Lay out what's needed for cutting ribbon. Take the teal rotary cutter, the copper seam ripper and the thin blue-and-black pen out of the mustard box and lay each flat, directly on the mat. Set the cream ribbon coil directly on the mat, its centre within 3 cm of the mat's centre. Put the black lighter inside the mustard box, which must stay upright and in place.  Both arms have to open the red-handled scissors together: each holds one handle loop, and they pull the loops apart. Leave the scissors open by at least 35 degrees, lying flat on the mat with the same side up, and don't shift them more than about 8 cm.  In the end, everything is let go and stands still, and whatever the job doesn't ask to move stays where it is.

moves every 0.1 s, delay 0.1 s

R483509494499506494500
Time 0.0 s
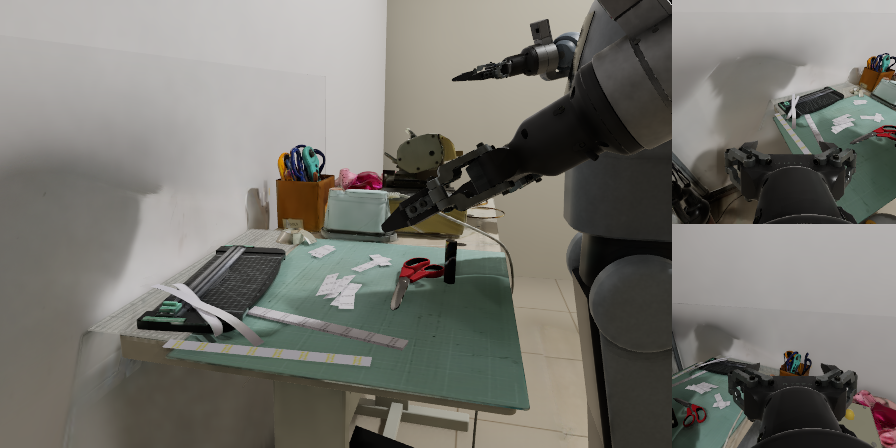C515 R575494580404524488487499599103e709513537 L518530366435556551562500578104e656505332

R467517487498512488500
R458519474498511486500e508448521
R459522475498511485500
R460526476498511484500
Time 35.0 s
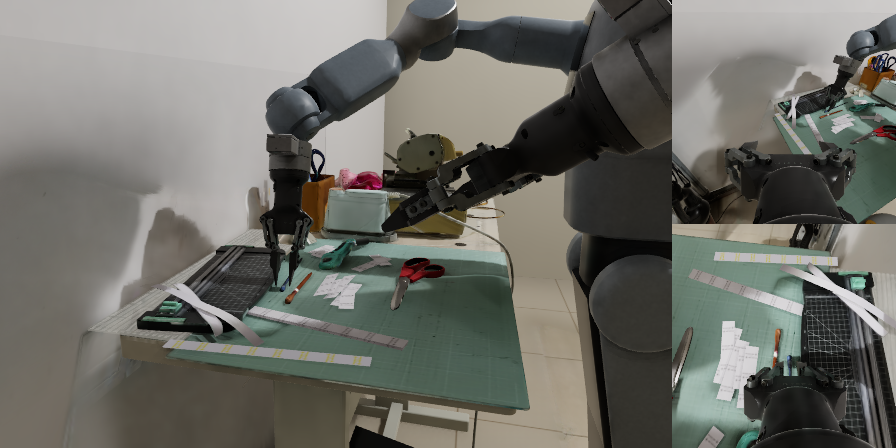C515 R479583462495595469401499513022e551471527 L518530366435556551562500578104e656505332

hold
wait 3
R500485500 L505508526497509499490
R500470500 L509516552494518499490
R503463502500501501500 L513520567494523498483e476471478
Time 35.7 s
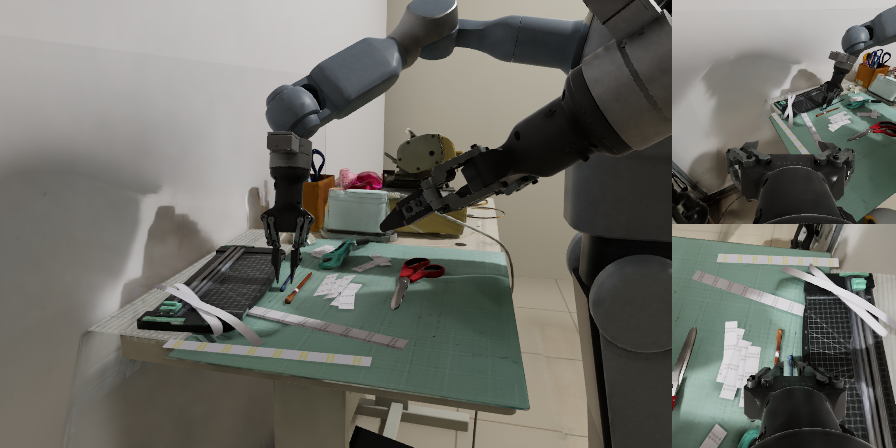C515 R480580463496595469401500513022e552469528 L518532372439557555568503573099e653503330

R508467504499502501500 L514520566494522498489e469467476
R525479511497505501500e519486540 L515522565493522497483
R538488517496508501500e527489554 L516522565493522498488
R551496521495509500500 L516521564493522498483
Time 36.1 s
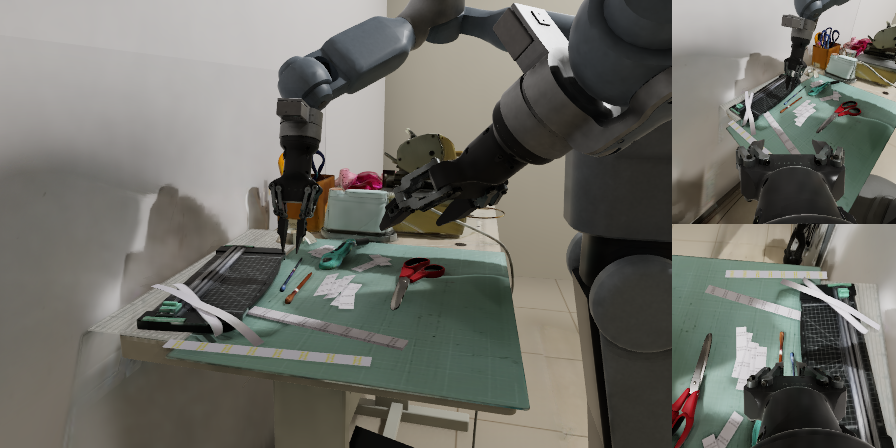C515 R484569467491594467402498520022e558462539 L523540399459564565587507548081e639494321

R555496518495508501500 L518520563493522498489e434480482
R556497520495508501500 L520520562493523498483e426480486
R556497519495509501500e543484541 L522520562493523498488
R555497519495509501500e545481535 L522521560493522498483
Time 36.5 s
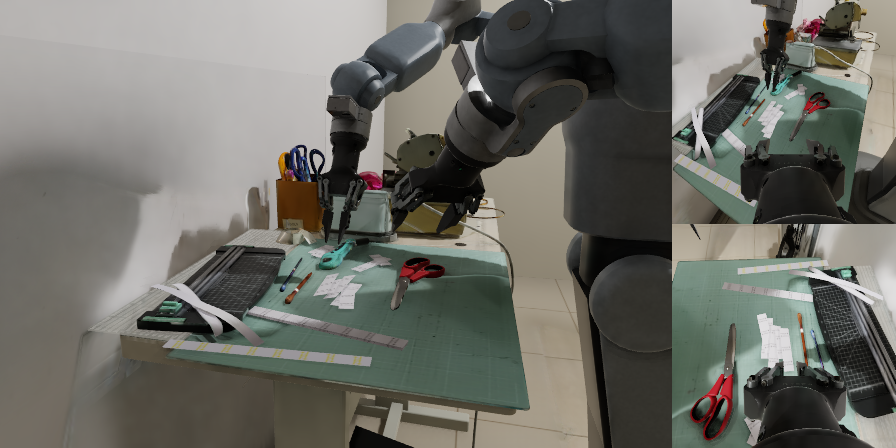C515 R503568477484591462406498535022e574460561 L530548424482572567598508518062e611487316

R555497522495508502500 L524521559493522498489
R554498522495509501500 L525521558493521497483
R555498521495510501500e556495531 L525520557493521498488
R554497520495509501500e560495527 L525520557493522498483
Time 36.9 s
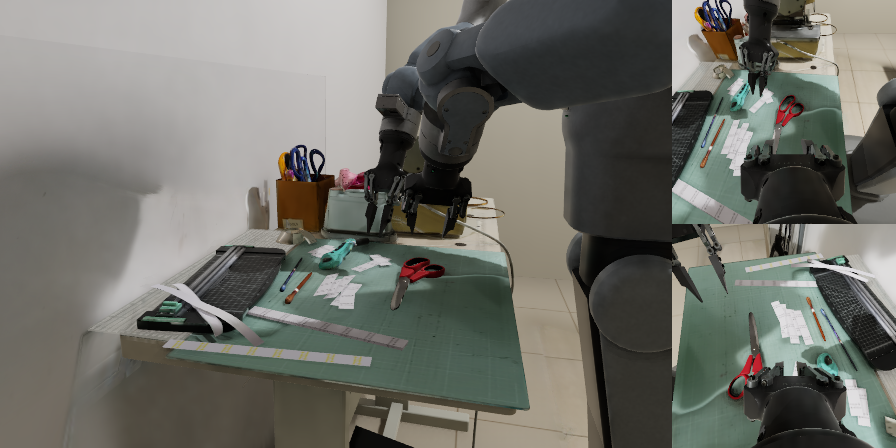C515 R523566487475588459413498549022e594457576 L539556449504578562599506486043e574482322

R554496521494509501500 L526521557493521498489
R539503514495507501500 L521522550494518498486
R527510506497505501500 L518523545495516499491e442490565
R511517499e497499499 L510526529497508499494e464493546
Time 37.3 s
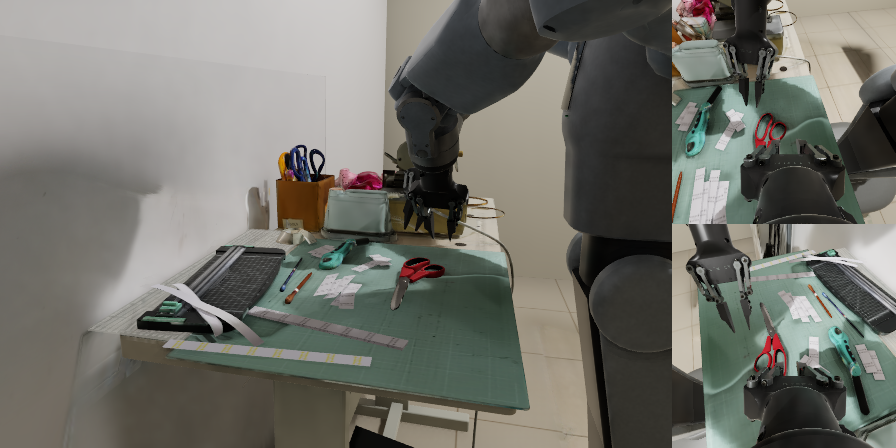C515 R539567494468584457419499559022e615459585 L550564471523583551591501458026e543479344

R503523493e477496493 L504530514
R500516496 L501520504
R501507500 L503508501
hold
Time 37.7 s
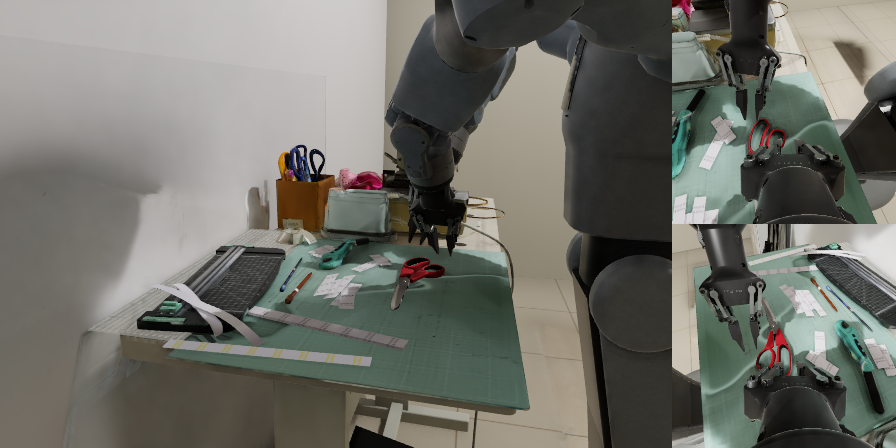C515 R541573493467584456420500560022e611459584 L552573477525584548589499454023e534479356

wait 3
R496514496 L501514506
R492528491 L502527513
R493528491 L505528510
R494521493 L504522507e491500518
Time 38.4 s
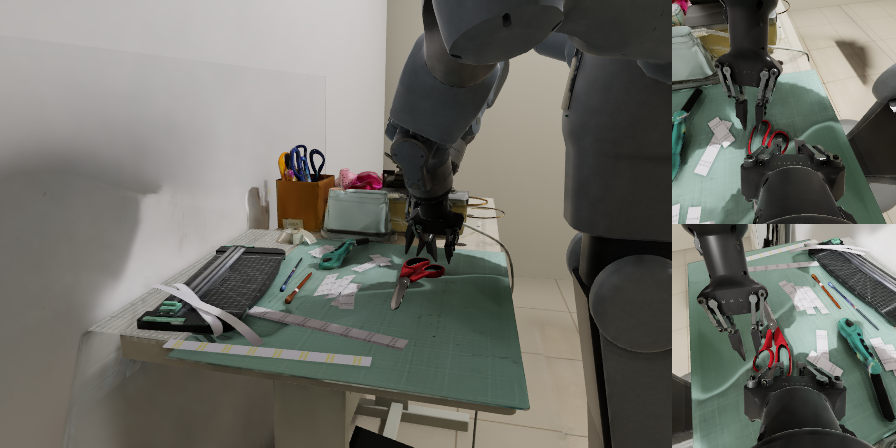C515 R539580491467584456420499560022e605461583 L552579480525584549589500454023e532482359

R496510497500500500479 L501511503500500500478e493491513
R499503499500500500479 L499503499499501501478
R499499500500500500487 L497499499500500501486
hold
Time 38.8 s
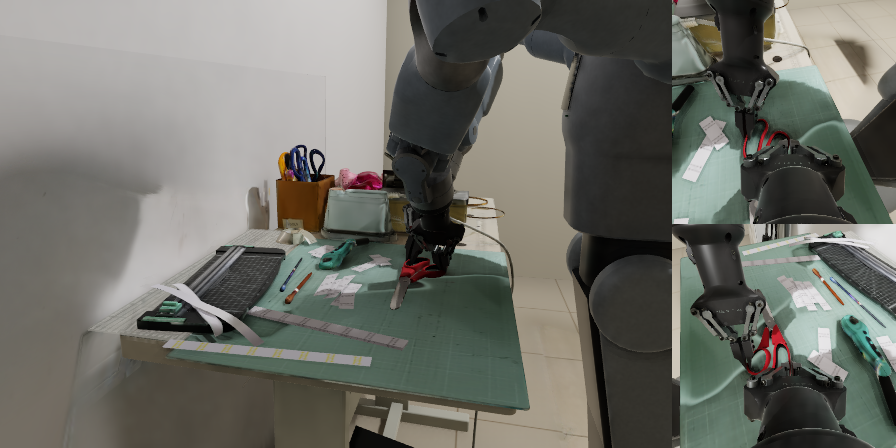C515 R537584490467584457420499560005e600464581 L553583482526584548589500454006e529481363

hold
R501499498 L498500500
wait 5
R500500499500498500496 L500500499
R500500498500497500496 L501500498500501500496
R498499498500493500496 L505500495500503500496
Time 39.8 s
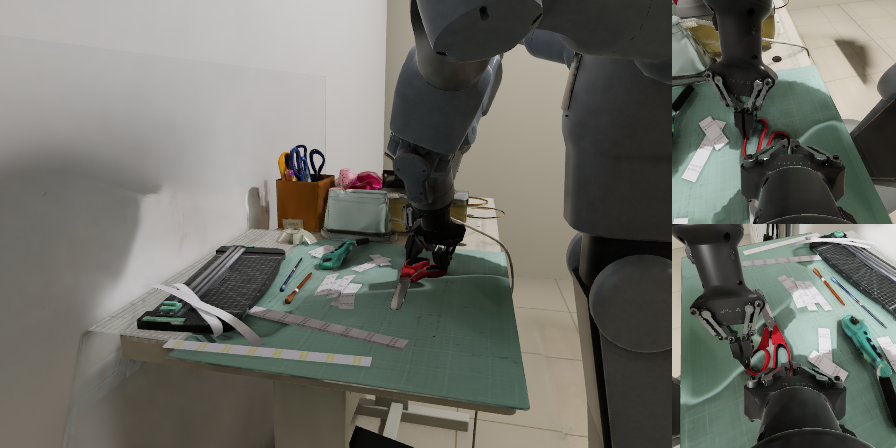C515 R537584490468584457419499559005e599463581 L554583481526584548588500453006e529480363

R498499497499489500496 L507500493500505500496e498488504
R496500497500486500496 L510501491499506500495e498486505
R495501497500485500496 L512501490499507500495
R494501497500484500496 L514501489500508500495
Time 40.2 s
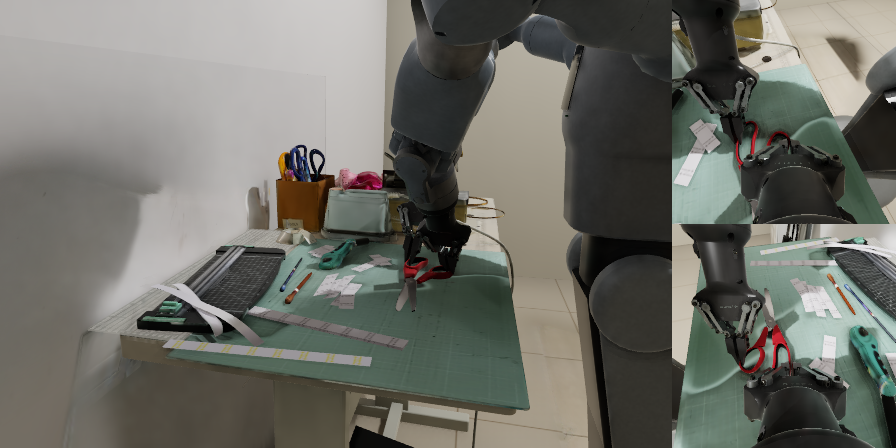C515 R537583488475584451411500545006e596461579 L557583479529584546585500447006e529477364

R494501496500483500495 L514500488500508500495
R494501495501483501495 L513499488499508500495
R494501495501484501495 L512499489499507500495
R495501496500486500495 L511500491500506500495
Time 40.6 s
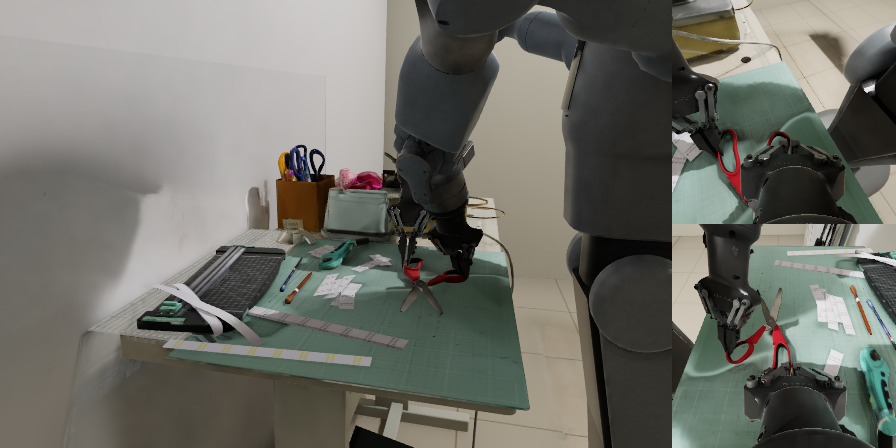C515 R535583485487584447403500523006e589459574 L562583474534584543578500438006e530475363

R495501496500488500495 L510500492500506500495
R496502498500492500495 L507499494500504499495
R497502499501495500495e495504498 L504499496
R499502501 L502500498
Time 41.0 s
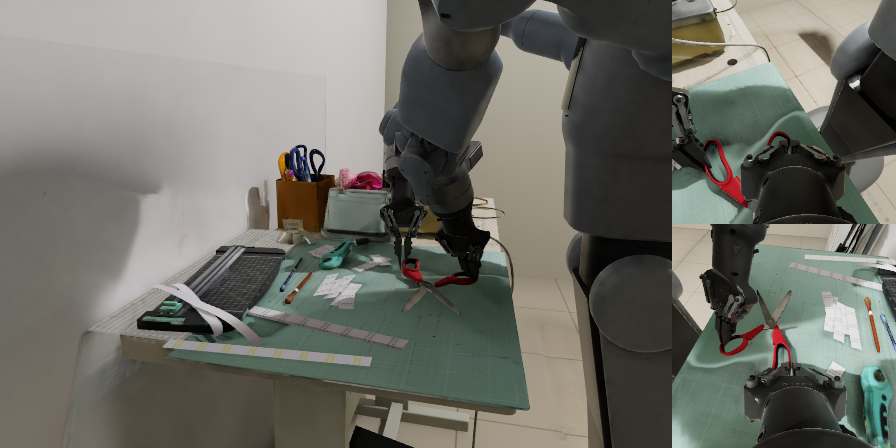C515 R534583483495584445400500508005e584459571 L565583471537584541574500433006e530474363

R499501502 L502500499
R500501502
R500502502
R500502502
R500501502
R500501502
R499501502
R499501502
hold
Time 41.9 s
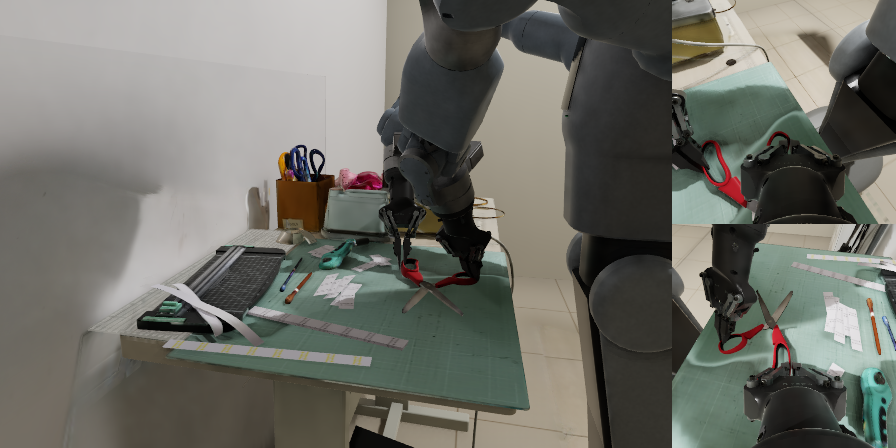C515 R534583483496584446400500507005e584460571 L566583471537584540574500433006e530474362

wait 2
R500500500500500500514 L500499500500501500514
R500500500500500500514 L500499500500501500513
R499487506500500500512 L495487496500500501511
R499475512 L492476492
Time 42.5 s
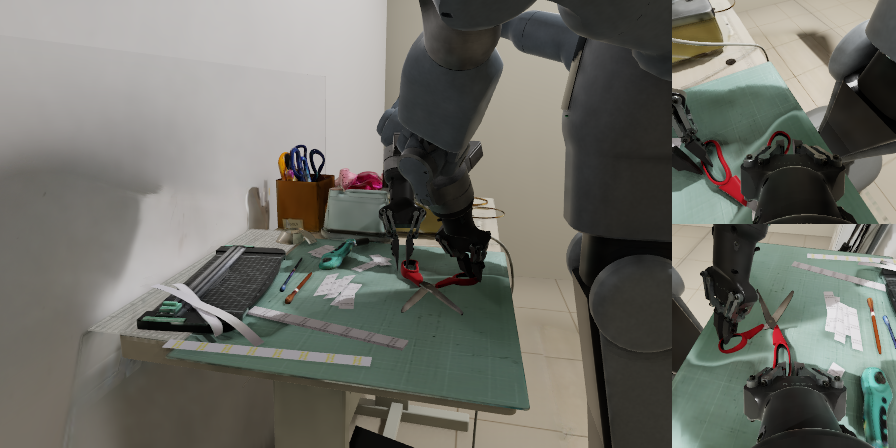C515 R534583483497584446400500506016e585459571 L565583470537584540574499432016e531473361

R488462517502505500500 L483466484501498500500
R482457519504509499500 L478463476501496499500
R470461526506513498511 L472465467502491500500
R462470532508517496511 L472470461503488499500
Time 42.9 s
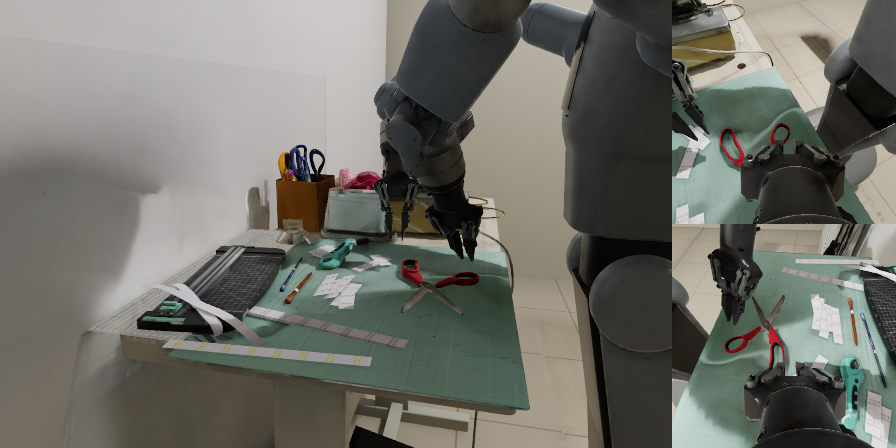C515 R530569491495586450401503515019e591452573 L558569462535584542577500436018e541468349

R452482541510521495522e496490493 L472475453504484499500
R447487544511523495516e488492488 L470477449505481499500
R446491547511524495524 L472477448505480498500
R446491547512524495517 L471477449505480498500
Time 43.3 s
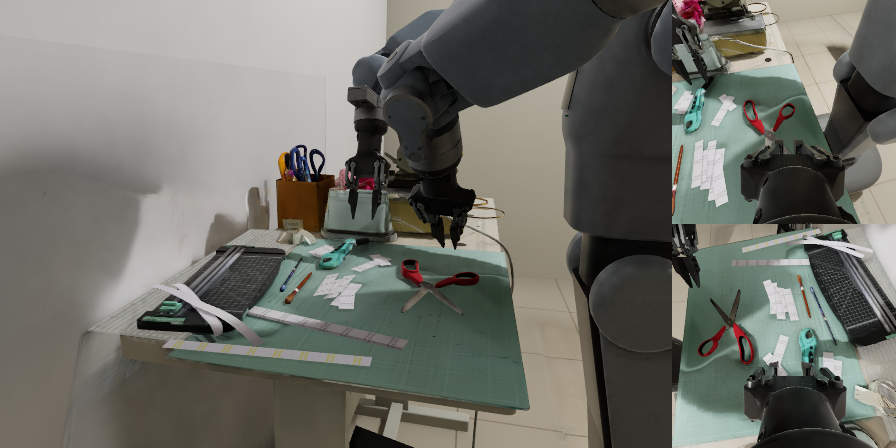C515 R513563507490593465411507545042e589447568 L545559443525580554590502456018e567473326

R446491549512525495525e471487468 L469478448505480499500
R446492548512524495517e464484456 L467478448505480499500
R447493551513523495523 L466476448505479499500
R448493550512522495515 L465476447504479500500
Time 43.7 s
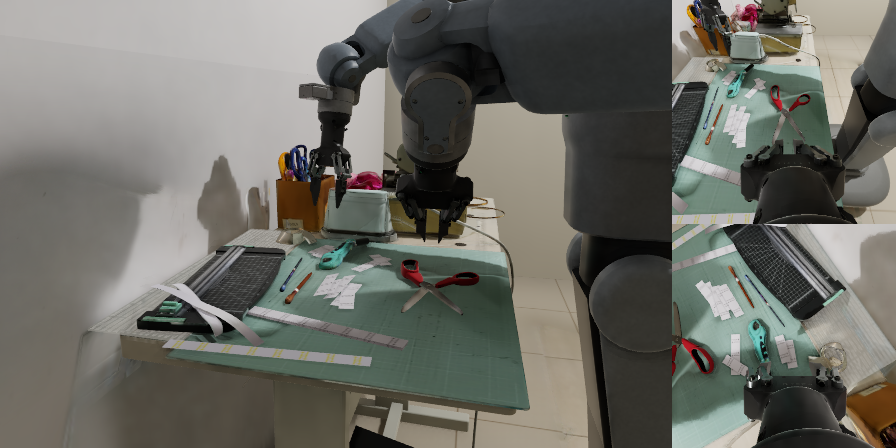C515 R494561525491598484432506573070e577443555 L534550421510576564599501483018e595489316

R456499543509516497510e461502441 L466477446504479500500
R462505537508510499500e470517460 L467477446505479499500e531511501
R479505522504505500500 L480487467503488499500e516501500
R491500507 L494498488501496499500
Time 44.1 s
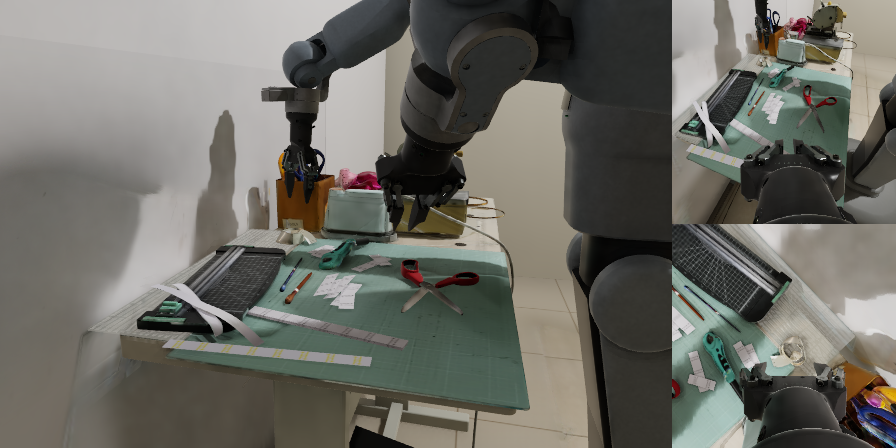C515 R480562539495600496448501585082e563444535 L521541401492572569599501511018e609498316

R497497501 L502501500
R498498500 L502501500
R498498500 L502501500
R498498500 L501501501
R499498500 L501501501
hold
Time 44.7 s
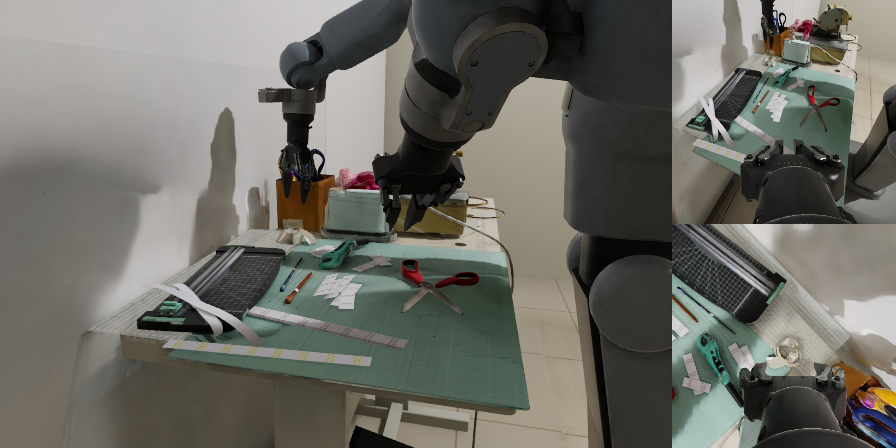C515 R478562540494600497448500586082e562445534 L520541400491572569599500513018e610498316

hold
hold
hold
R499516499
R498532497
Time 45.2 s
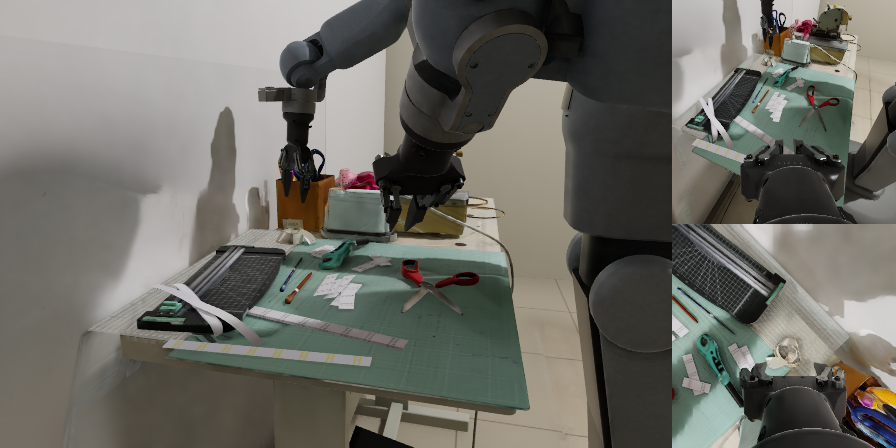C515 R478562540493600497449499586082e561446534 L520541400491572569599500513018e610498316

R499542495
R498539495
R497531496
R498525497
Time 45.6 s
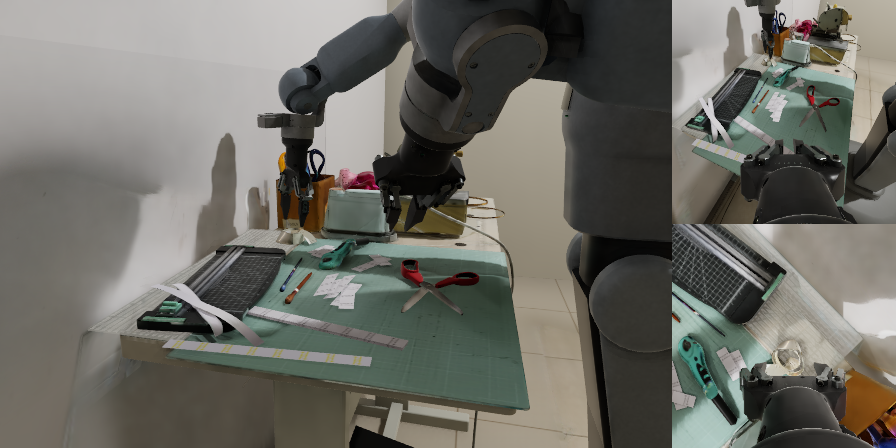C515 R477577539494600497449499586082e558454534 L520541400491572569599500513018e610498316

R498516497
R498510498
R498504498500500501460
R499501498500500500460
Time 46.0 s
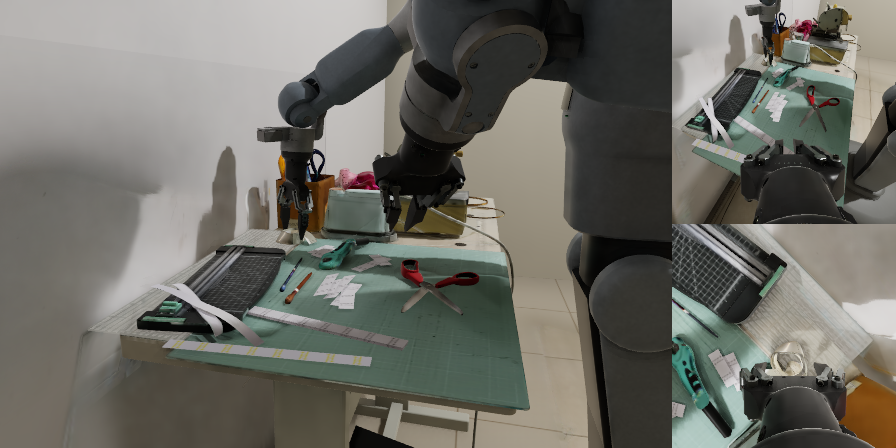C515 R477583539494600497449499586077e556458534 L520541400491572569599500513018e610498316

R500500498499499500460e498499494
R500500499500499500477e498499495
R500500500501500500481
R501500500500500500481
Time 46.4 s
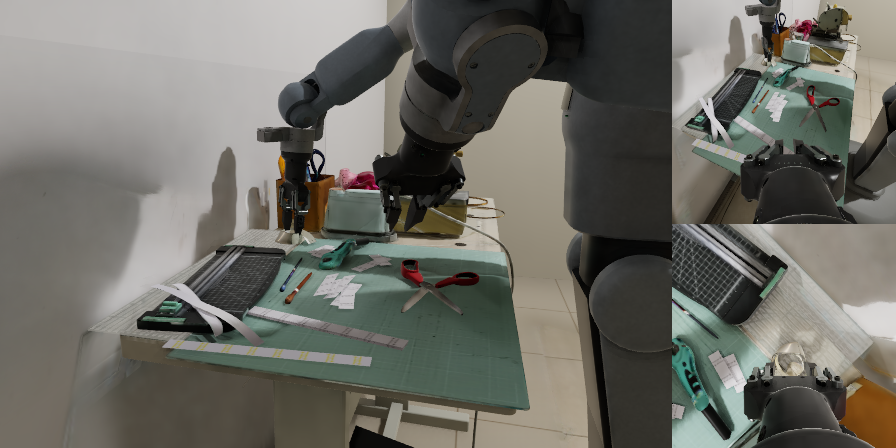C515 R477583539493600497448499586050e556458533 L520541400491572569599500513018e610498316

R500500499499500500481
R501485496
R501471493
R507459482500498500490
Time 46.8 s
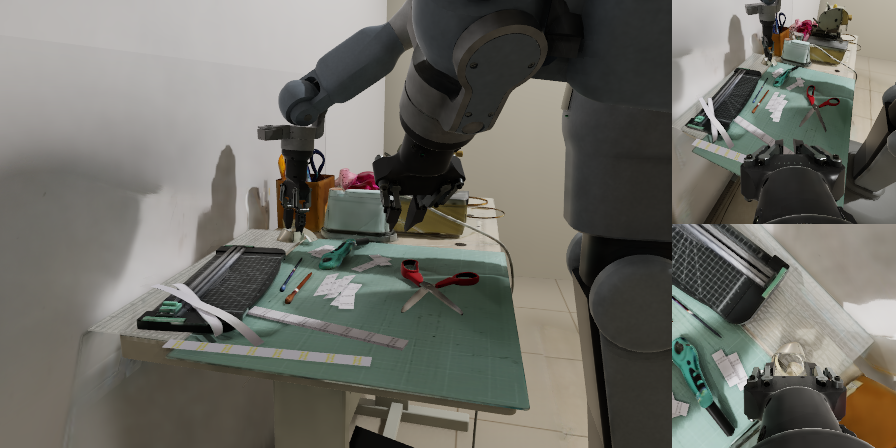C515 R477580538494600496448500586050e557455533 L520541400491572569599500513018e610498316

R516457472500497500490
R520468465500488500490
R521479466500480500490
R522492467500474499490
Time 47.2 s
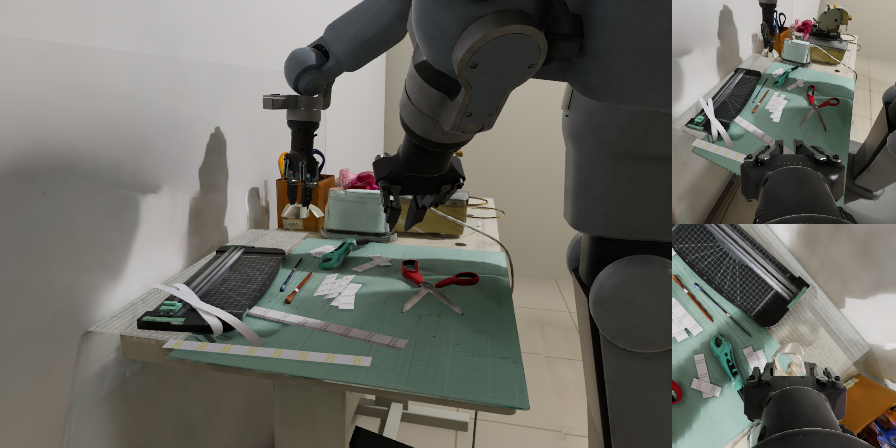C515 R482565528493600496439499579050e562441530 L520541400491572569599500513018e610498316

R520496467500470499490
R520500467500469499490e506493503
R520501468499468500490e506496510
R519501466498468500490
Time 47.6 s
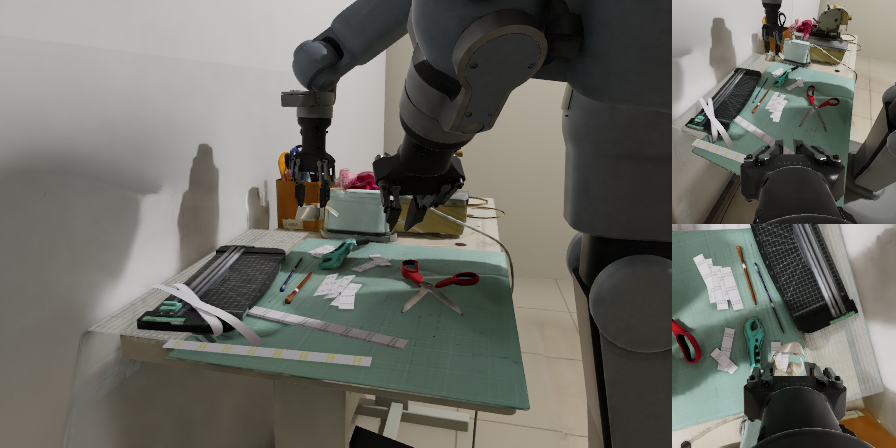C515 R490564516496600495411499546050e565436528 L520541400491572569599500513018e610498316

R520501467499468499490
R519500467500468499490e502502508
R519500469500468500490e502506515
R519501465498468499490
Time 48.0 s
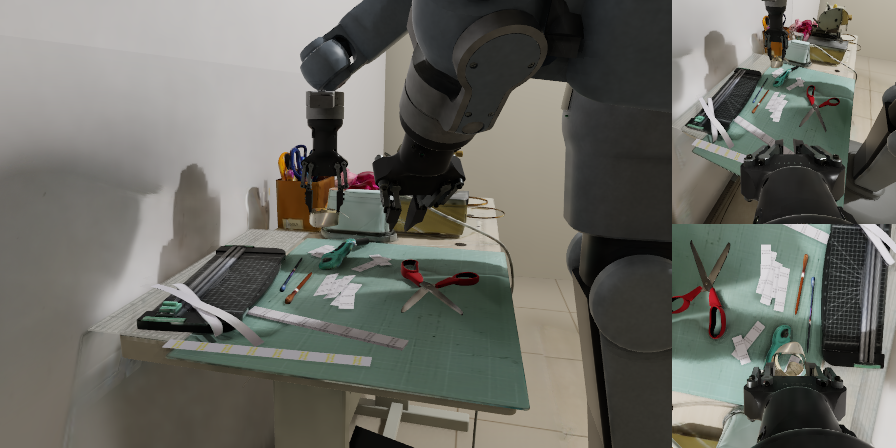C515 R497564504499600494400499500050e566434529 L520541400491572569599500513018e610498316

R521502466499468499490
R519501468500468500490e498507506
R518500468500468500490e497512512
R520503464498470498490
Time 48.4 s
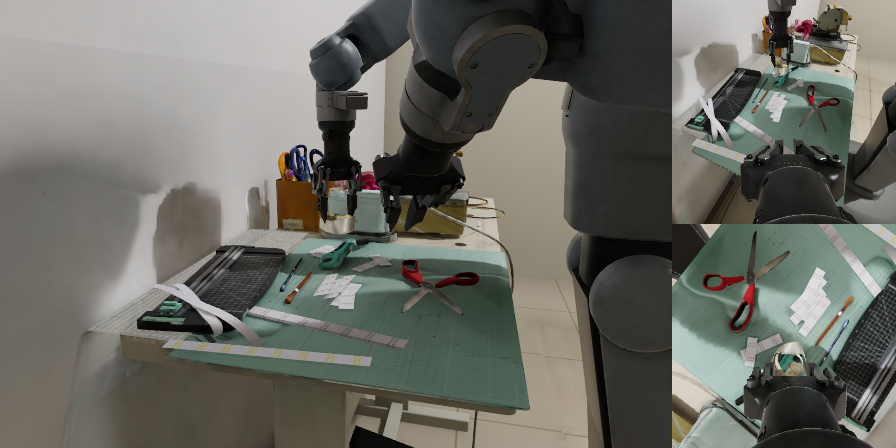C515 R504564492502600495411499455050e565436530 L520541400491572569599500513018e610498316

R521504465499471499490
R521507465500475499490e492513501
R522508464499479499490e491519505
R525514459498487499490
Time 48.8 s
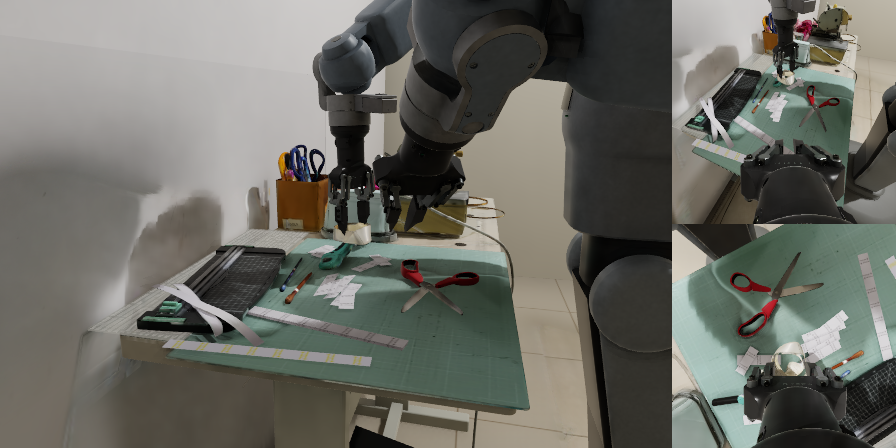C515 R511566478505600496435500424050e563440529 L520541400491572569599500513018e610498316

R526517458499492499490
R527520456500496499490e485526493
R526522457e483534497
R520514472
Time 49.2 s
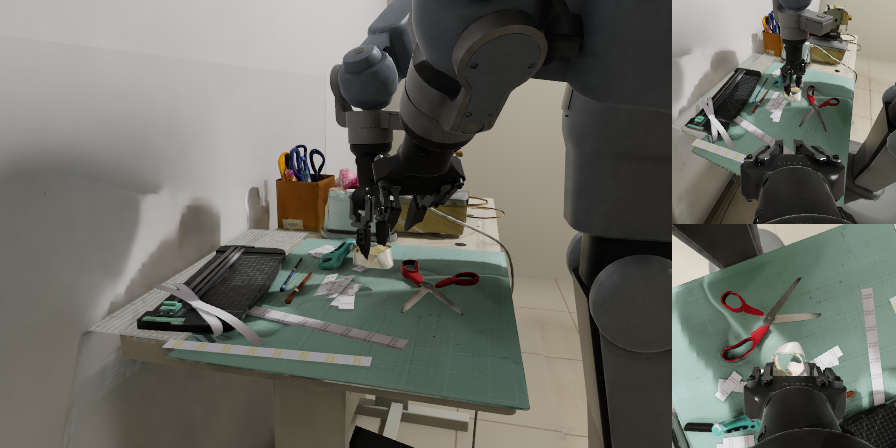C515 R520572462505600496442500418050e558446527 L520541400491572569599500513018e610498316

R509505490
hold
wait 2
R499511500
R500522500
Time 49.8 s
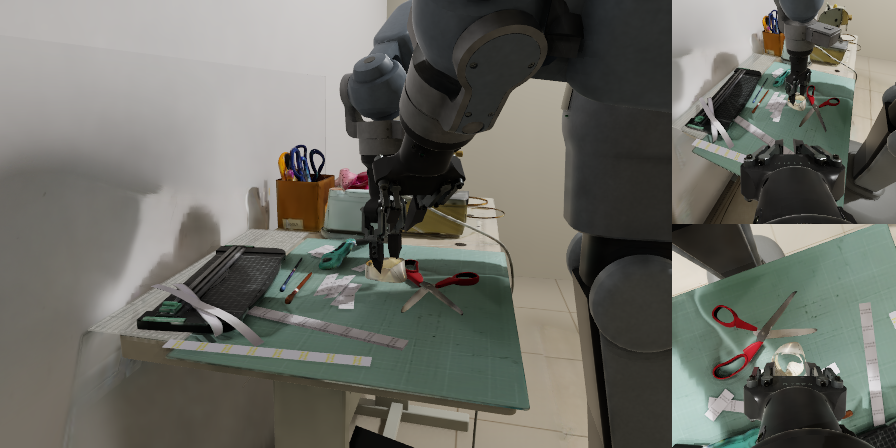C515 R523575457506600496443500418050e556452526 L520541400491572569599500513018e610498316

R502523501e493530509
R501516501e495531514
R501507498499500499516
R501502498499500500516
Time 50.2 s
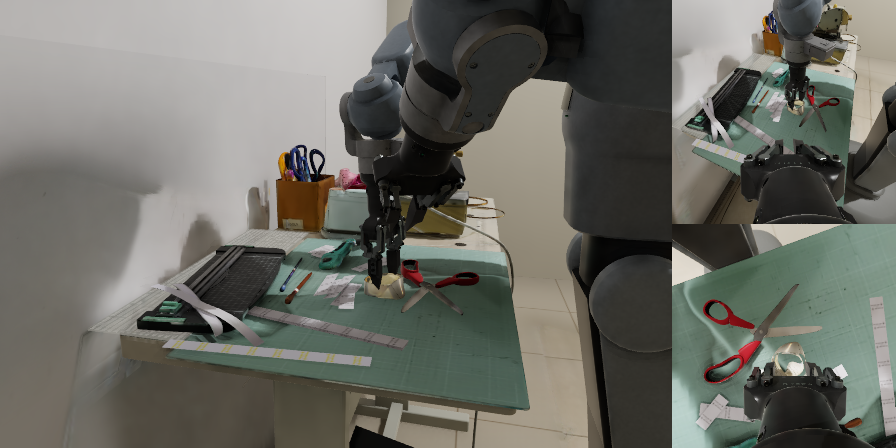C515 R523583458506600496443500418051e554461529 L520541400491572569599500513018e610498316

R500499499500500500513e500509507
Re500509506
R502501497
hold
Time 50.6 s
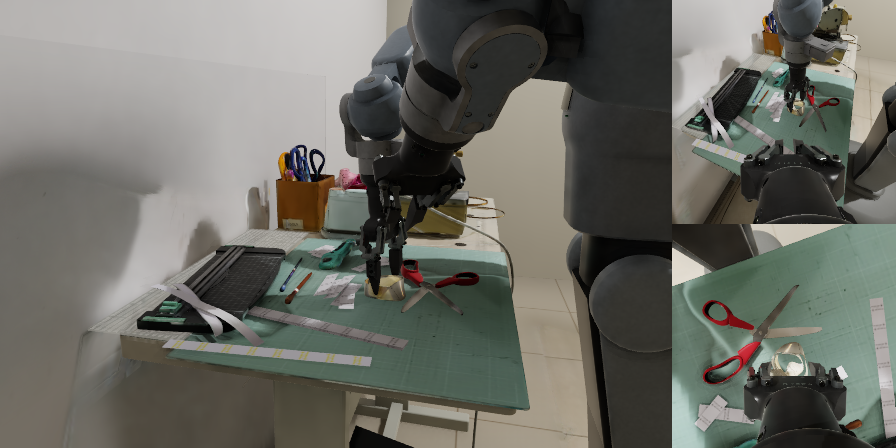C515 R523583457506600496443500418064e554463530 L520541400491572569599500513018e610498316

hold
hold
R500487501
R499474500
R497465501e507493515
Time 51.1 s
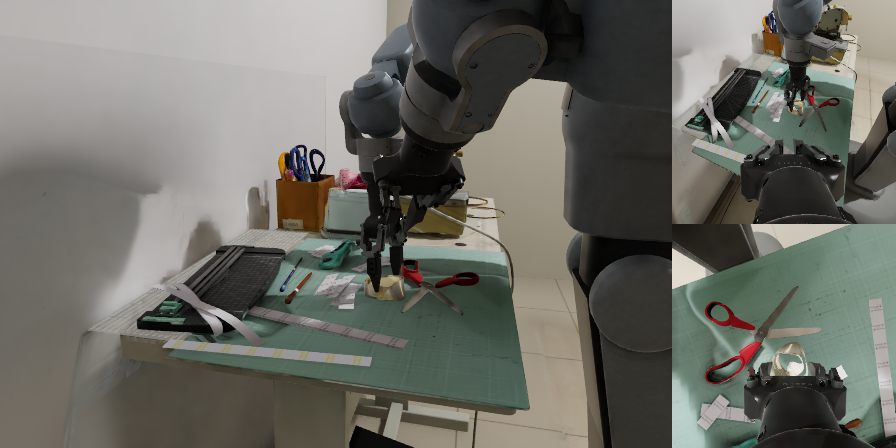C515 R523580457506600496443501418064e554462531 L520541400491572569599500513018e610498316

R496464503e508495517
R493461507
R490457510
R486455513
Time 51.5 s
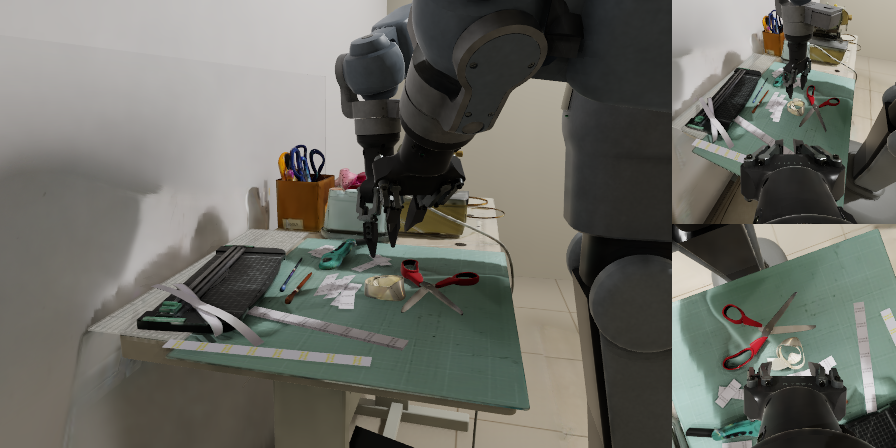C515 R521565460507600496443501418064e557458536 L520541400491572569599500513018e610498316

R485456513
R490473508
R496491502
hold
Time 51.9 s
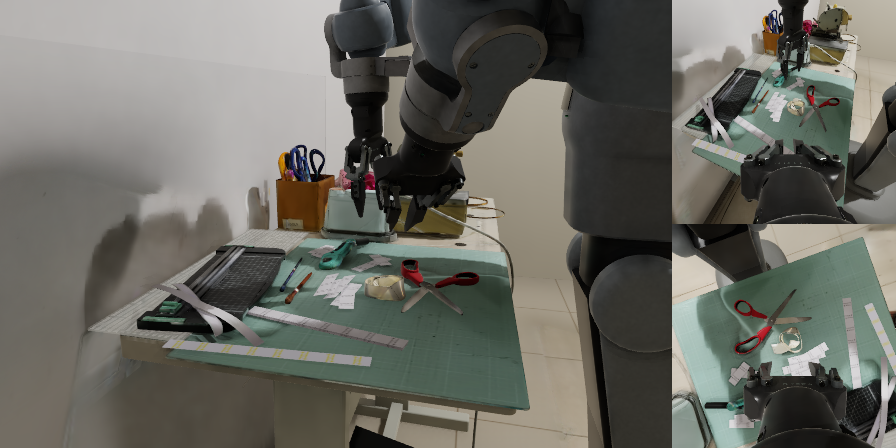C515 R517551464506600496443500418064e561452539 L520541400491572569599500513018e610498316

hold
hold
hold
hold
